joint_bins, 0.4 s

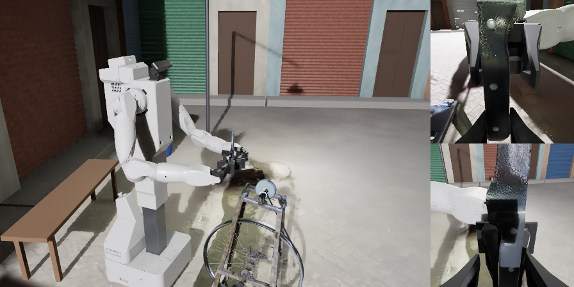R joints -34 -38 43 77 -49 5 68, 615 -71 1085, -2 100 1, 100 2 0, 43. L joints 28 18 -33 -73 29 -1 66, 621 -58 1043, 0 -100 0, -100 0 0, 21. Torso joints -186. Base. Camera 1209 -1717 1840, -36 87 -34, 92 39 0

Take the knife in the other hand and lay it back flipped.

134 112 120 125 120 135 142 140 128 128 128 128 128 128 128 0 128 128 128 128
